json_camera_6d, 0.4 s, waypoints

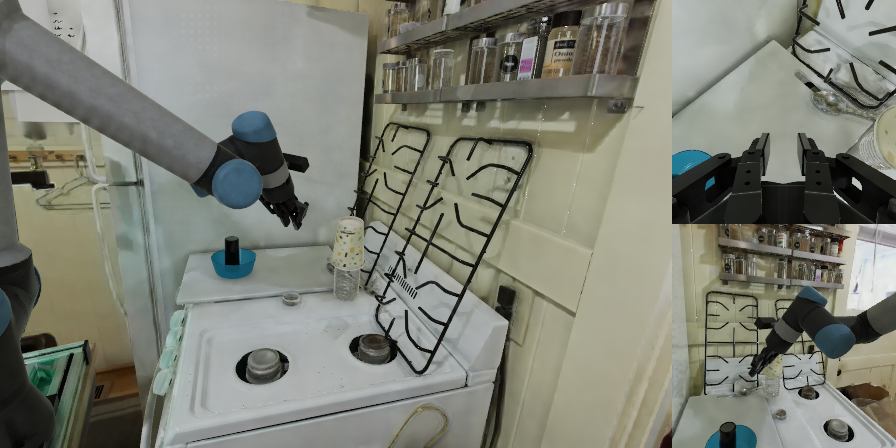R -114 -6 891, 16 63 76, 88 25 -40, 26. Camera 478, 5 -95 -31
{"arm": {"position": [-0.114, -0.006, 0.891], "rotation": [0.438, -0.734, 0.518, 0.884, 0.249, -0.396], "gripper": 0.026}}

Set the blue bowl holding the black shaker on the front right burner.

{"arm": {"position": [-0.223, 0.063, 0.902], "rotation": [0.367, -0.696, 0.617, 0.927, 0.329, -0.180], "gripper": 0.026}}
